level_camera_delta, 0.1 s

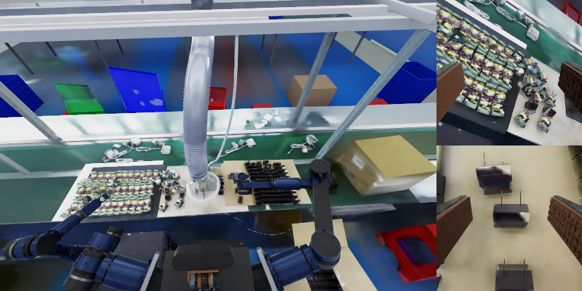R 114 1110 647, -2 87 50, 100 0 4, 63. L -588 824 380, -3 61 79, 85 -40 34, 75. Camera 1189, -1 76 65, 100 2 0

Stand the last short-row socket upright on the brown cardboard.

R497501508499498499501 L500500500500500500500
